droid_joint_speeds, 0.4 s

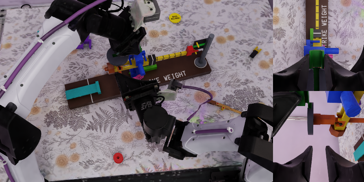R joints 64 98 36 60 49 88, 287 42 183, 97 25 -1, 0 -7 -100, 26. L joints -33 111 113 -55 32 36, 363 -5 229, 15 -72 -68, -98 -19 -2, 24. Camera -47 19 813, 42 -2 -91, -7 -100 -1

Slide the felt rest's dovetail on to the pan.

[0.00, 0.02, 0.01, 0.01, 0.01, -0.02, 0.70, 0.00, 0.00, 0.00, 0.00, 0.00, 0.00, 1.00]
